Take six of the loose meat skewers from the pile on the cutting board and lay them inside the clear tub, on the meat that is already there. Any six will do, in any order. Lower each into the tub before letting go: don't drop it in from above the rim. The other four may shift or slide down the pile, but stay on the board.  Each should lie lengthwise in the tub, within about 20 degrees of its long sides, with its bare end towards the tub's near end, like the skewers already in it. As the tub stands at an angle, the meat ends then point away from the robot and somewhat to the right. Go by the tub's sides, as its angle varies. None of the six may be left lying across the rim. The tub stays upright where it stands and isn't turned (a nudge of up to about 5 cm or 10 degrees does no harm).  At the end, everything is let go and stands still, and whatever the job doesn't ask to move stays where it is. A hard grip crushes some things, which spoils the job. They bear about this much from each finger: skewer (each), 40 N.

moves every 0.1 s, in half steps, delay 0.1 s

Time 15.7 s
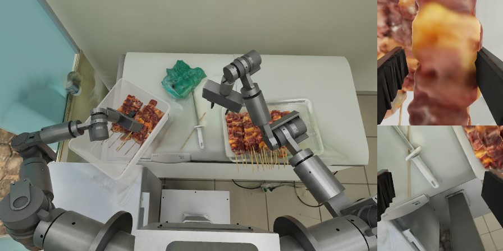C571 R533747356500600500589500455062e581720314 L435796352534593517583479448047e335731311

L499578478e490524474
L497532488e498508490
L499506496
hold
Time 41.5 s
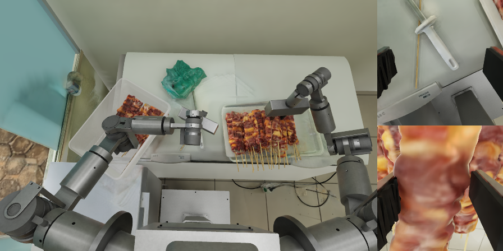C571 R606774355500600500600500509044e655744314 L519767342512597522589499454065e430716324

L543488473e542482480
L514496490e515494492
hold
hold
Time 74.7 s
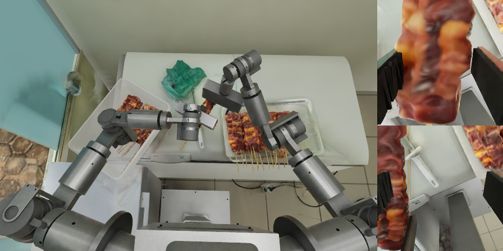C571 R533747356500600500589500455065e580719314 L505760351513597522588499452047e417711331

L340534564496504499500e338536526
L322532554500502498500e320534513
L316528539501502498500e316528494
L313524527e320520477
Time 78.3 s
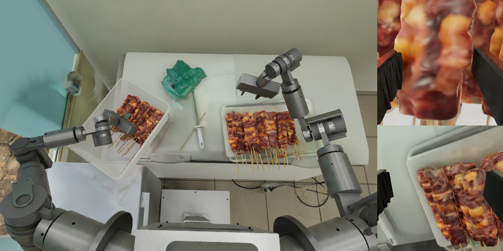C571 R581765382498599517598506479065e633732323 L420805360517595527584500446048e333733308

R669580485498474490500e679520466
R665582459492476492500e669512450
R654580437486480493500e657504441
R638574424485482495500e641498434
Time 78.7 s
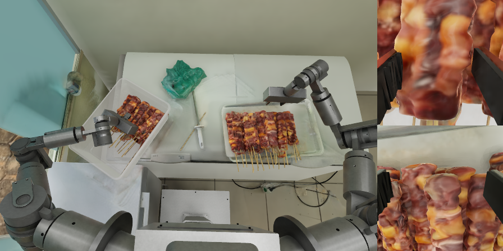C571 R615782373500599511600500498065e668735315 L420805360517595527584500446048e333733308

R616560424485486497500e616496434
R592548427485490499500e591494442
R568536441488492501500e567494453
R539520464492496500500e537496473
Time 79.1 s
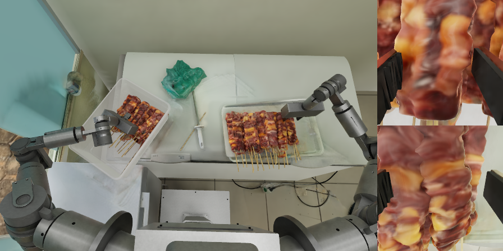C571 R634793358500600501600500508065e688734304 L420805360517595527584500446048e333733308

R513506487e512498491
hold
hold
hold
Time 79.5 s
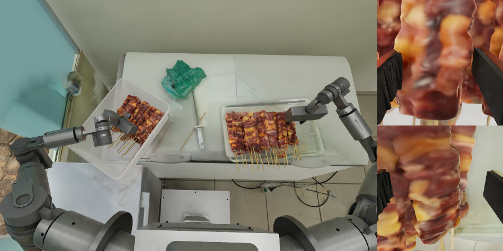C571 R636794356500600499600500508065e691734301 L420805360517595527584500446048e333733308

hold
R502512500
R502524501502500501500 L498502500
R502524500 L498504500
R501524498e484532485 L500504500
R500526500e478540485 L500506500e504516491
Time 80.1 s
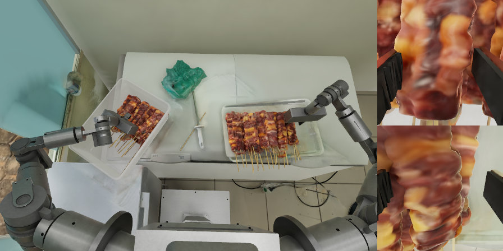C571 R637798357500600501600500508065e691736300 L420805360517595527584500446048e333734307

R497520495 L500506500e506518490
R500504498 L501506498
R511500502 L500504500
R523500503e499514488 L498504500
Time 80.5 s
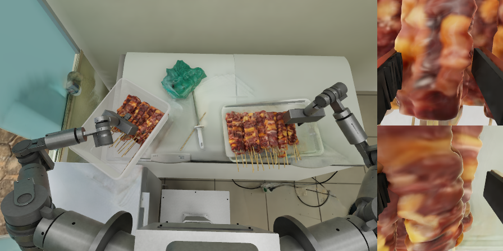C571 R637801357499600500600501508065e690740297 L420807360517595527584500446048e334736306

R527500502e498516484 L498504500
R512502499
R504502499 L500504500e506516490
L500506500e506518490
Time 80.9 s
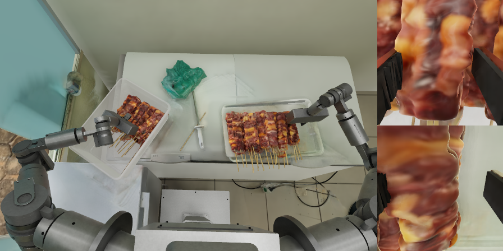C571 R641801357499600500600501508065e690742295 L420807360517595528584501446048e334736306

R500512500 L501506498
R500524500e490518492 L500506500
R500518500e488518493 L500506500
R498512499 L500506500
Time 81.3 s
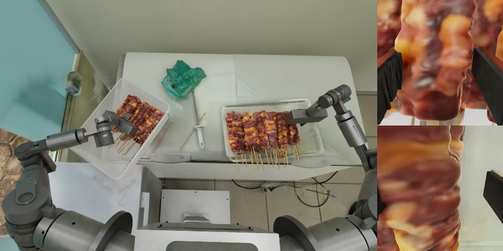C571 R641804357499600501600501508065e689744294 L420808360517595527584500446048e335738305

R500504500500498500495 L500502500500498500516
R500498500500498500495 L500500500500498500516e504514491
R500498500500500500490 L500500500500500500505e504514491
R500500500500500500490
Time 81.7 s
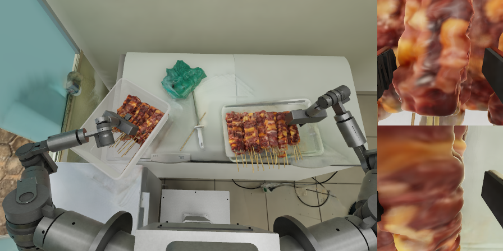C571 R641804357499600500600501509060e689744294 L420809360517595528585501447063e335740304

R500500500500500500490
R500500500500500500490
R500500500500500500490
R500500500500500500490
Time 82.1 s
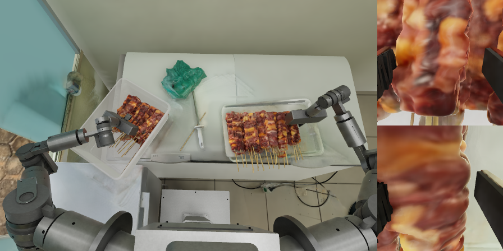C571 R641804357499600500600501509051e689744295 L420809360517595527585500447063e336739305

R500472500500500500490 L504464507
R500442500500500500495 L508428515499500502500
R484434502500500500495 L513412513499500502500
R467436501500500500495e468500528 L514406507498500500500
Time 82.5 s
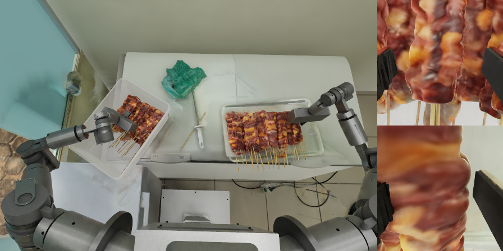C571 R640795357500600500600500509050e686743298 L421796361515595526584501447063e338736309

R443434501500500502505e447506537 L514404505498500500500
R424436501 L514404507498500500500
R420434502 L514404507498500500510e535480537
R420434500 L514404507498500500510e539480536
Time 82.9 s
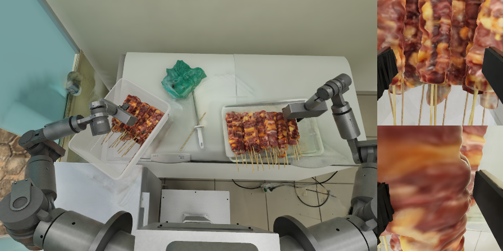C571 R626780356499600499600501508050e677742305 L423776362514596524585501447071e342731316

R453462501 L511446504
R488492503e481506505 L505488503
Re489510498
hold
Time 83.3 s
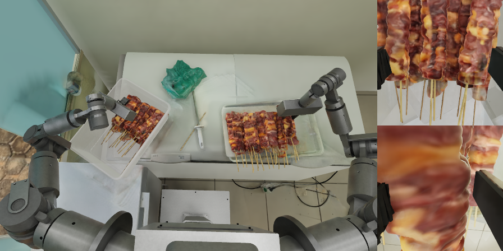C571 R620776356499600500600501508050e670741310 L425769363514596523584501446073e346729320

hold
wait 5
L511502502e509500504
L542506503498498499500e535502516
L581510504495498497500e568504529
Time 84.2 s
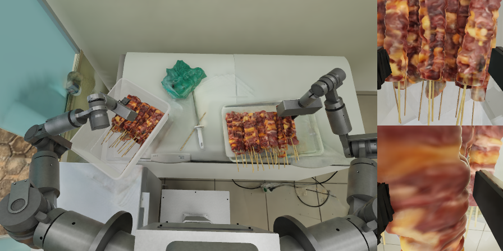C571 R620776356499600500600501509050e670741310 L427769363514596523585500447073e350729321

L617512501493498496500e599502536
L647512494491498498500e625498541
L667510483494498499500e648490535
L683504473496498499500e662482526
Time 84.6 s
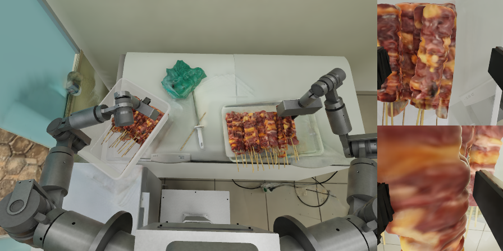C571 R620776356499600500600501509050e670741310 L459773362516597517586495450073e377728328

L686496460498498500500e668474514
L685490448500498502500e672466499
L670484444505498503500e663460484
L652478440507496503500e648458473
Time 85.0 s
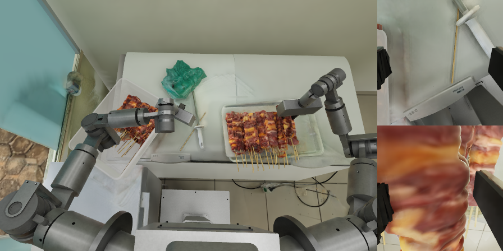C571 R620776356499600500600501509050e670741310 L499771351514597518588497452073e411722329

L631476438507496503500e630458465
L608478444509498502500e606464463
L577482459506500501500e575472468
L542488476e541484482
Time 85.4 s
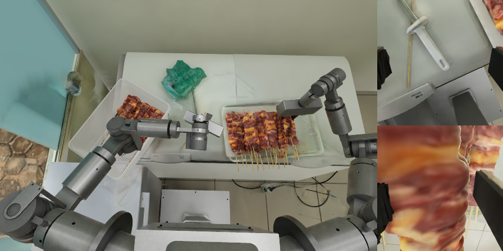C571 R620776356499600500600501509050e670741310 L522767340512596523589500454073e434715323

L514494490e515494492
hold
hold
hold
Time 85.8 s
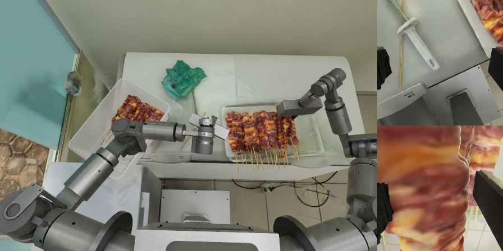C571 R620776356499600500600501509050e669741310 L524766339512596524589500454073e438713321

hold
R489500505500502500500e489500505
R456502514500510502500e461502517
R412506527499518504500e426504528
R372506530499524504500e393502535
R344504526499528504500e369498535
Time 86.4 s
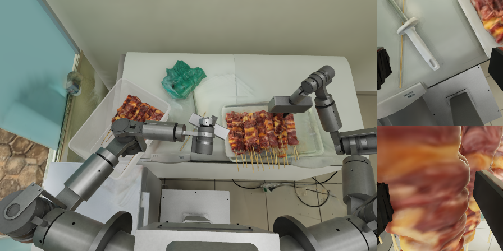C571 R602777362497600500600503495050e653741315 L524766339512596524589500454073e438713321

R322502519497530505500e349492529
R310500504496532501500e336484520
R310496485498530499500e335478506
R318492471500526498500e344474493
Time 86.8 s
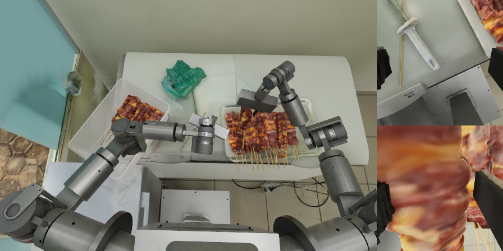C571 R563777363496600499595503470050e622739319 L524766339512596524589500454073e438713321

R341492461499524496500e362472483
R369492457501518496500e384472478
R403494463501512496500e415478479
R445496478501508498500e450486487
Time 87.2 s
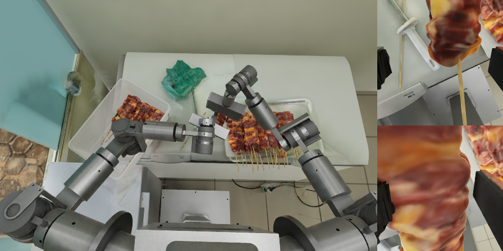C571 R535776355499600499590500456050e598734316 L524766339512596524589500454073e438713321

R480496492e482496494
R496500499
R500500498
hold
